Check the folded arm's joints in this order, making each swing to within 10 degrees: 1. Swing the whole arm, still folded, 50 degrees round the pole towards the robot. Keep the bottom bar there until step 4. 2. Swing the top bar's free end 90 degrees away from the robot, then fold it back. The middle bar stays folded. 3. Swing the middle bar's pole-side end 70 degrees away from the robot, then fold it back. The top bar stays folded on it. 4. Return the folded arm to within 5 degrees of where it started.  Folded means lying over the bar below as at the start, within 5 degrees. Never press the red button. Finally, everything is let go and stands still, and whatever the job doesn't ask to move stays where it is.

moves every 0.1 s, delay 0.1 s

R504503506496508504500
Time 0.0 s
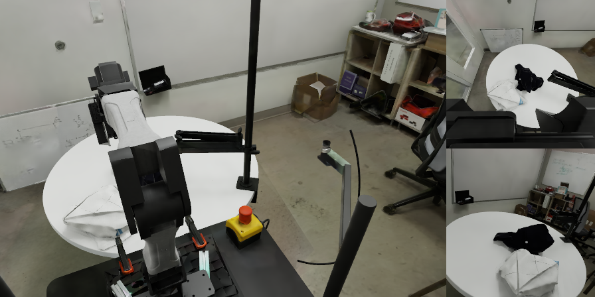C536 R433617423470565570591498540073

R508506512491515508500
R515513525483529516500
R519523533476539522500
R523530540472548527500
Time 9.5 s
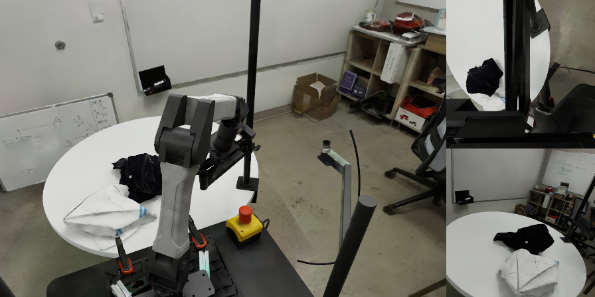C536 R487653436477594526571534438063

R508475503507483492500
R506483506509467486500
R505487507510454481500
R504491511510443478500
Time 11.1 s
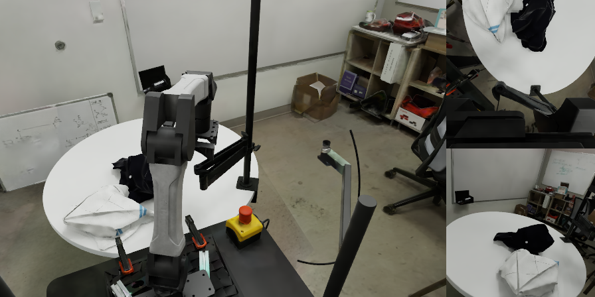C536 R494644446491597521505480598063

R498516505501473492500
R496520502499485496500
R495521500498492498500
R496514499499496499500
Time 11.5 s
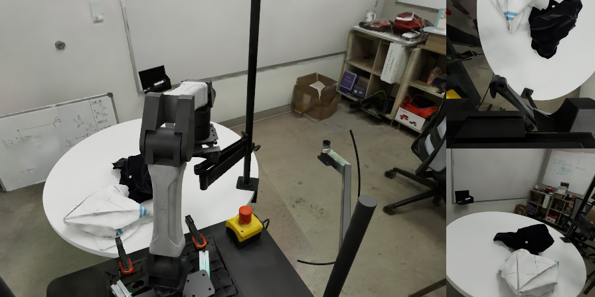C536 R494648449493598521476478595063

R496510498
R497507497
R497505498
R497505498
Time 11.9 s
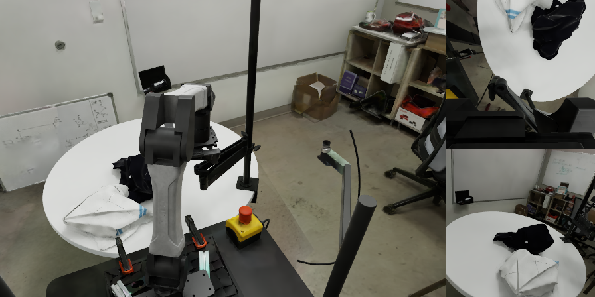C536 R494650449493598521474478594063

R497505498
R497504498
R499503499
R500502499
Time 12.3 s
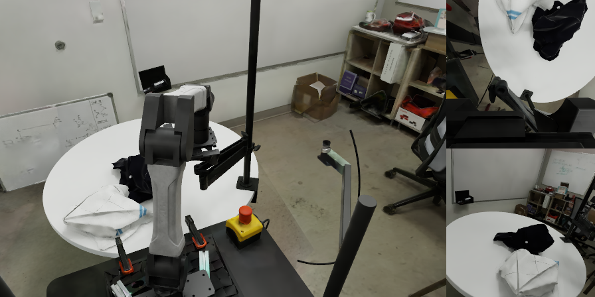C536 R493651449493598520473479594063

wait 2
R492499509503499502500
R484497518506496504500
R471493530509493505500
R461490539510491505500
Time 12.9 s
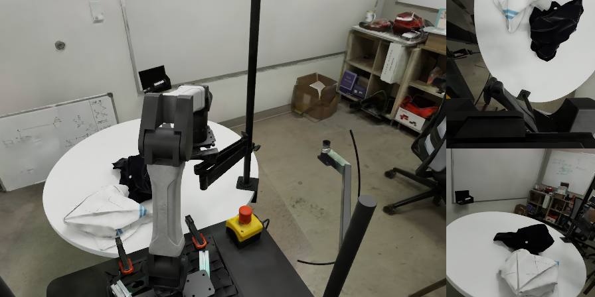C536 R491650451493597523471476593063

R458487550511492508500
R451483562514492511500
R455481572516498516500
R462479576517504520500
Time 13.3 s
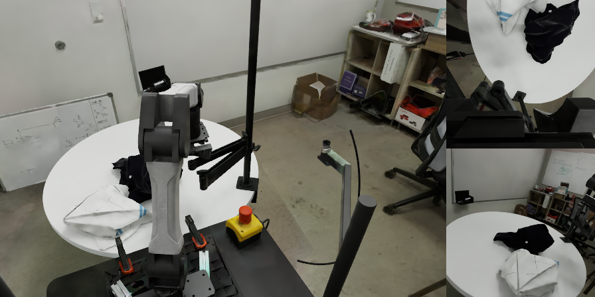C536 R486650458493597524471475592064

R474478583520513523500
R486478586521521524500
R501478585523527524500
R511478582524530524500
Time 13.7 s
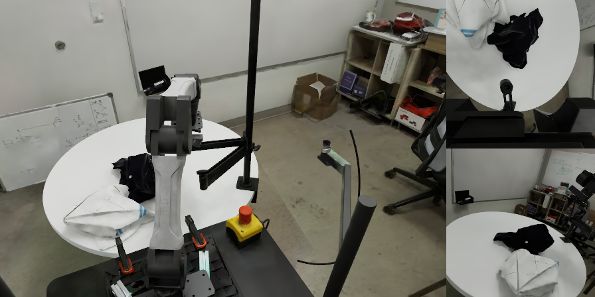C536 R479649476481591536494462592064

R524479574525530523500
R534480568525530522500
R541482559525528519500
R547483552525527516500
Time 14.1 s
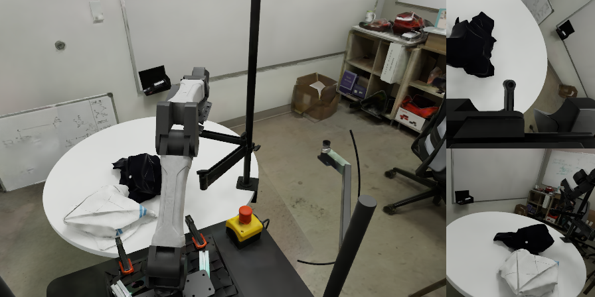C536 R484648496478577560533448579064

R544485539520523511500
R539487528515519506500
R533487521511514502500
R531488518510512499500
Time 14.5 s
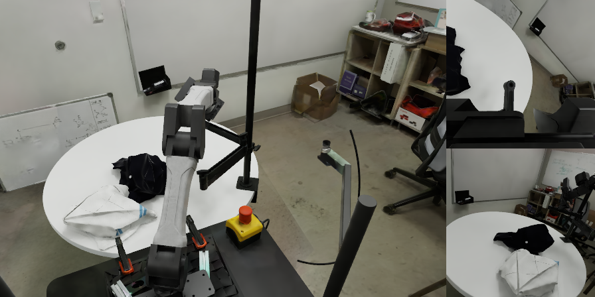C536 R491648505483564575556444561064

R528488516509509497500
R527488515508507496500
R516500502500502503500
R506512490492499510500
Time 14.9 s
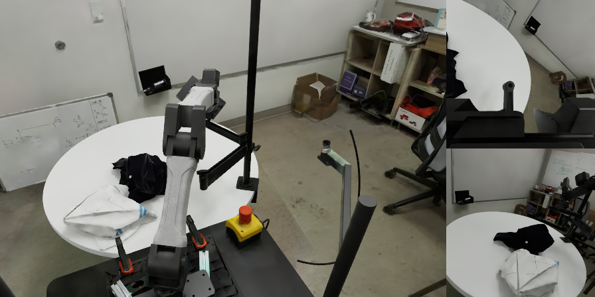C536 R492648506485563576560445558064

R499519482487497515500
R492526478484495519500
R490525488489496515500
R492519498495497510500
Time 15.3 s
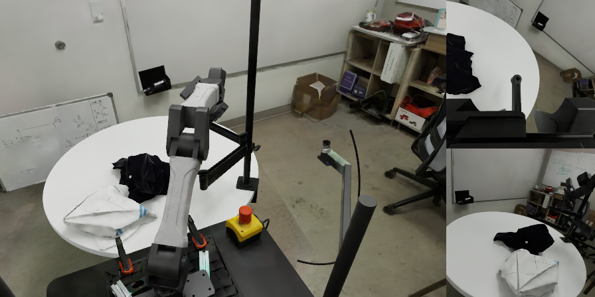C536 R492650499476570567564459565062

R496512502498498506500
R499508502499499505500
R501508502499500504500
R502510502499500504500
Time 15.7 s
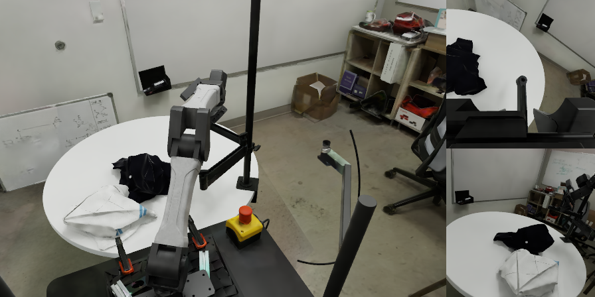C536 R490652498471570565564463567062

R503509501498501503500
R503507500
R502503500
hold
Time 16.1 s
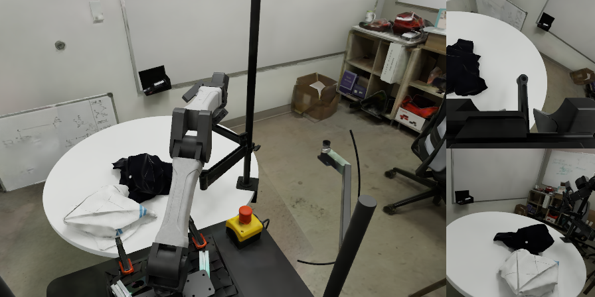C536 R490654499470570564565466568062

R500498500
hold
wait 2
R492506492496498501492
R485512484492497503492
